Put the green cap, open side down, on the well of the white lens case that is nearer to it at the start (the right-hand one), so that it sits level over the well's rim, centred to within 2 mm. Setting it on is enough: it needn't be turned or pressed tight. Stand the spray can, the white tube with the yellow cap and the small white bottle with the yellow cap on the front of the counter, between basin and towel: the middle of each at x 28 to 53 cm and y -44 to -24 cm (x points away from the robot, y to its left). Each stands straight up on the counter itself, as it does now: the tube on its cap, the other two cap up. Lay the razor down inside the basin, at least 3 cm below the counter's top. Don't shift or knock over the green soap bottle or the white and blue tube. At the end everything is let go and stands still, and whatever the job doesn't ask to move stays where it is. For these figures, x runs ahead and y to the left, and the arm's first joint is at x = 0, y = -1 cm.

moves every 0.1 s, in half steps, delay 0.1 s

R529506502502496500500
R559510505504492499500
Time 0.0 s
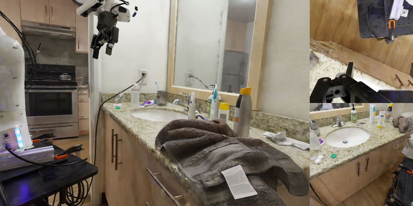C509 R447488435492596472427513567088e350412394

R563512504504492499500
R581512504504488499500
R594512504504486499500
R606512504504482499500
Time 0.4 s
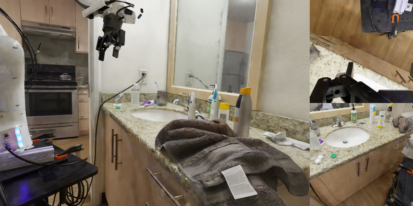C509 R455491436493596475425512565088e354410396

R587508503502486500500
R590510505502484500500
R594510508504480497500
R605510510506476497500
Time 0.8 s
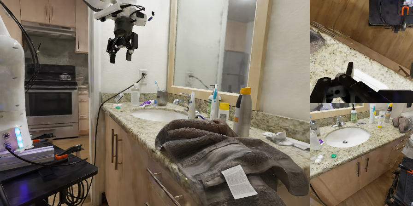C509 R467493436495597477420510560088e362408401

R584508507506482499500
R586510507506480501491
R591510512508478501491
R601512515510476500494
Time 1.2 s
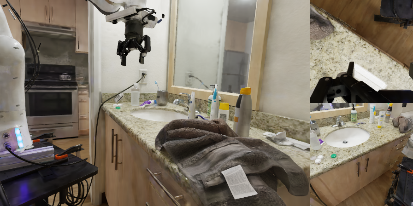C509 R478495436498598478415510552082e370407406

R583510514510482500500
R585512513510480502493
R592512516510478502492
R602512517512476500493
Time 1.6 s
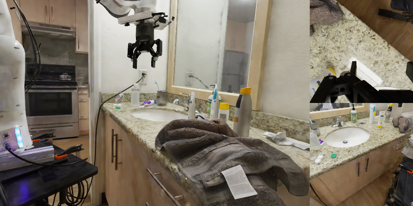C509 R490497437500598483410508544075e377407411

R585510513508480501500
R589512513508480501493
R593514514508478501493
R606514516510476500495
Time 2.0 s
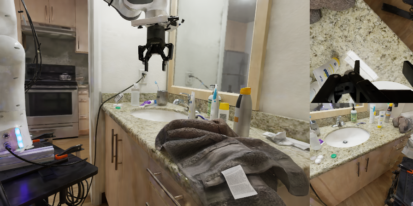C509 R502499439501599488406505533064e387409418

R589512511508480501500
R594514508508480501495
R598516507508480501495
R608516506510478500495
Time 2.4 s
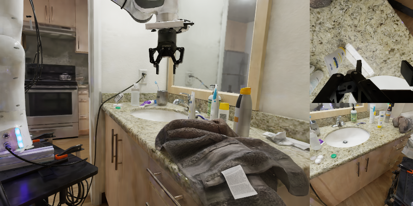C509 R512501440501600492403503525062e395411424

R591512502506482501500
R591516502507484503500
R588516507505484503500
R582514510507484505500
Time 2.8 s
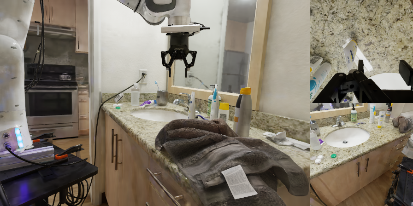C509 R524504441502600495402503517059e405416430

R576514509507484505500
R556510508505488505500
R546512507505490503500
R536512509505492503500
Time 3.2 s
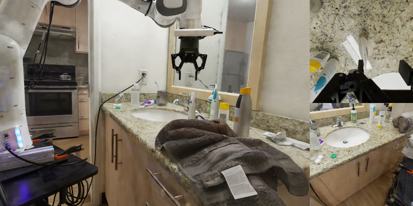C509 R533506441502600497401502512059e413422434

R530512510507492503500
R526510508507494505500
R524510509507494505500
R523508507505494503500
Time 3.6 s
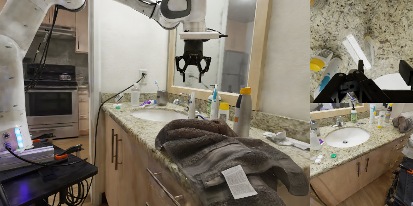C509 R537508441501600498400502509059e417425435

R523510507505494503500
R520510509505494503500
R515506508507496503500
R511502506507496503500
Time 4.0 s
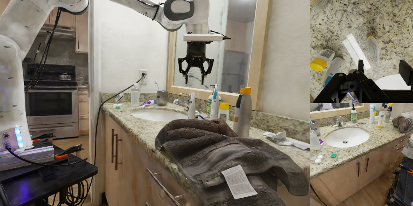C509 R540510441501600497400501507059e420427435

R507498505507496503500
R503498506505496503500
R501498508505498503500
R501498508505498503500
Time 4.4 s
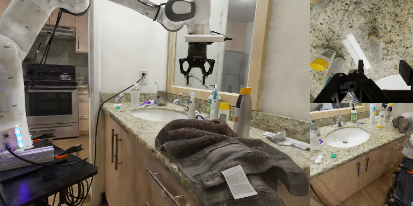C509 R541510441501600498400501507059e421428435

R503498506
hold
hold
hold
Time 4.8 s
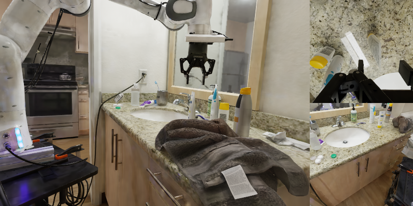C509 R541510442500600500400500506059e422428435

hold
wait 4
R494518501500496500500
R488538502500492500500
R488558502500490500500
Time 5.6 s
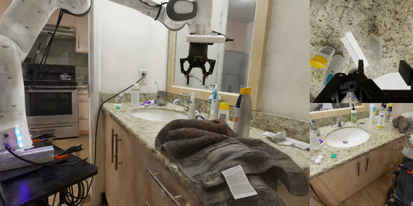C509 R541511442499600500400499505059e422429435

R492568499500490498500
R496568499499492496500
R498556498501494496500
R500546498501496496500
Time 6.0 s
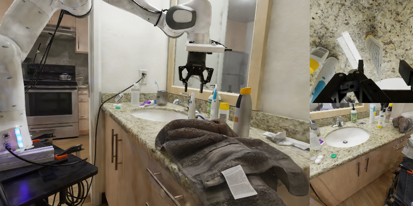C509 R539520443498600499400498500059e423430436

R500534500
R502528500
R502526500
R502524500
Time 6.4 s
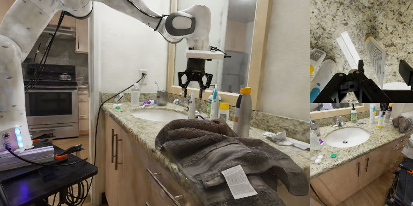C509 R539524443497600499400497499059e424431436

R502526498
R502524498
R502520498
R502514498
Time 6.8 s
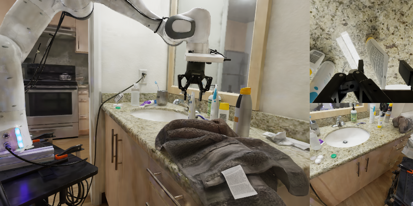C509 R539527443497600499400497499059e424431436

R502508500
R502506500
R502504500
R500504498
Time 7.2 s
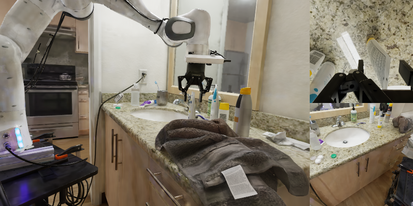C509 R540528443498600499400498499059e424432436

R496502499
R494498501
R494494501
R494492501
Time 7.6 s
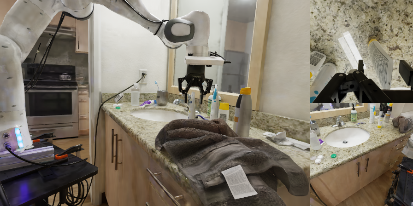C509 R540529442499600499400499499059e424431436

R496492501
R496494501
hold
hold
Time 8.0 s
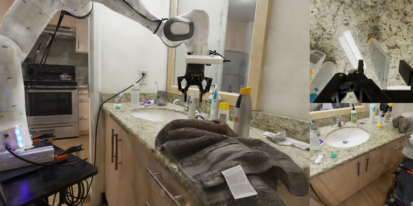C509 R539528443500600500400500499059e423431436

hold
hold
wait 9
R502502498500500500460
R502502498500500500460
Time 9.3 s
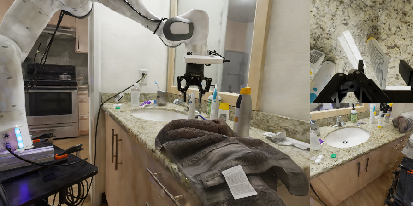C509 R539528443500600500400500499058e423430436

R502502498500500500460
R502502500500500500460
R502502500500500500463
R502502500500500500472
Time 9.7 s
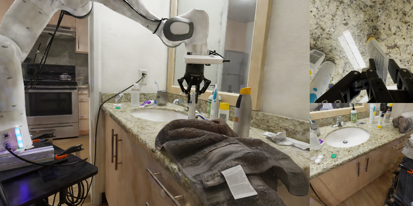C509 R539528443500600500400500499023e423430436

R502502500500500500482
R502500500500500500491
R502500500500500500492
R502500500500500500492
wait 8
R500478502
R498454502
R473444510500506500492
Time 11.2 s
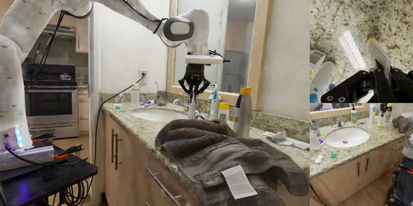C509 R540527443500600500400500499008e423430436

R442442515498510502492
R410452522498516502492
R385462526496520503492
R378474525496520503492
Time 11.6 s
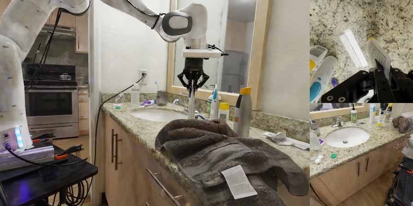C509 R535521446500600501400500503008e419426435

R388490519498518500492
R403504511498516500492
R419510502498514498492
R441518495498510498492
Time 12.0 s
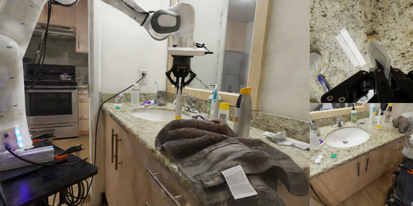C509 R525521450499600501400499509008e412421434

R456520493497508496492
R468520491495506497492
R474516492496506499492
R477514493496506499492
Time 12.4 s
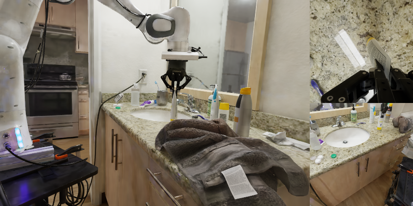C509 R521525450499600501401499511008e410419433

R481512495497504496492
R483514496497504496492
R486514498
R486508500
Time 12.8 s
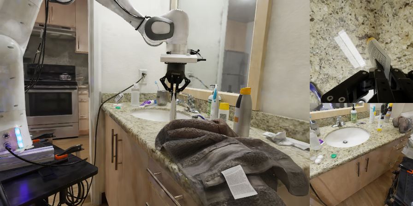C509 R520528449499600501401499511008e409419433

R486504500
R488500502
R488500502
R488500500
R488500500
R488500500
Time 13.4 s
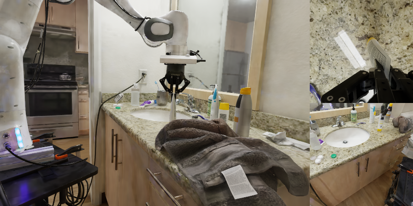C509 R520528449499600501401499512008e409419434

R486500498
R488500498
R489500496
R491500495
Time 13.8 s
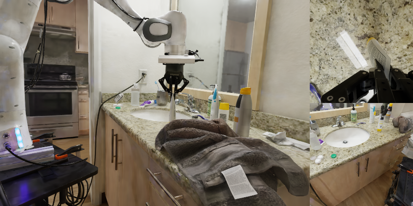C509 R519528450500600501401500513008e408419434

R495500495
R499500496
hold
hold
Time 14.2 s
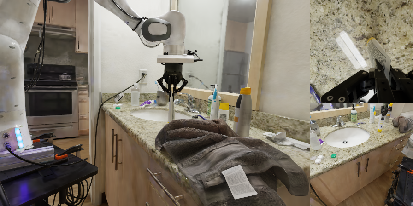C509 R518528449500600501401500513008e408418433

hold
R502500498498500500540
R502500498498500500540
R502500500500500500540
R502500502500500500536
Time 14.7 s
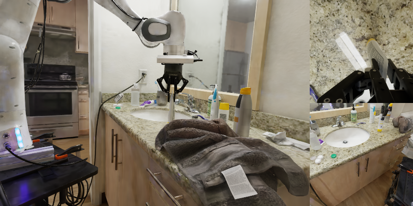C509 R518528449500600500401500513024e408418433

R504498501500500500527
R505498503500500500517
R504498501500500500508
R504498501
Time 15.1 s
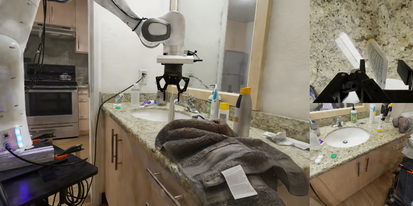C509 R518529449500600500401500513055e408418433

R504498501
R504498501
R504498501
hold
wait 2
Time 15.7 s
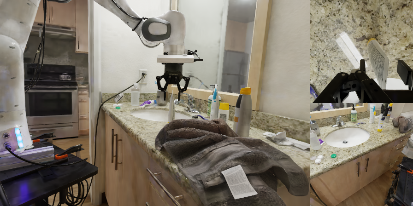C509 R519528449500600500401500513054e408418433

hold
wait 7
R500470500
R500442500
R500418500502502500500
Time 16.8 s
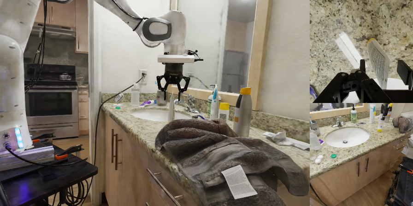C509 R519527449500600499401500513054e408418433

R498404498
R506412485506508499500
R516424471508514497500
R535446450512522496500
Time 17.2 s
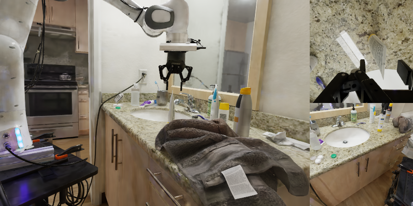C509 R521514448500600501401500516054e406417431

R548464440516526496500
R553476439520528497500
R562482440520530497507
R570486441519532495507
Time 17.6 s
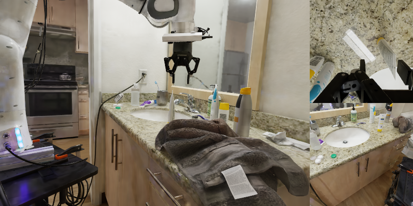C509 R528508438503600508405501530056e408417429

R567490449517528495506
R569492449519530493508
R573492446519530493509
R567492451517528493508
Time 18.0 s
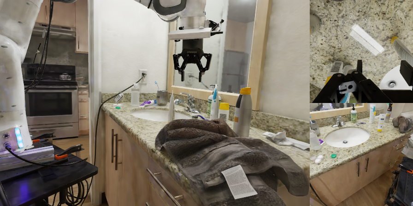C509 R536507430507599514409501542067e412420427

R571492447517530491508
R572492444519532491508
R569492449517530489506
R574492444517530489507
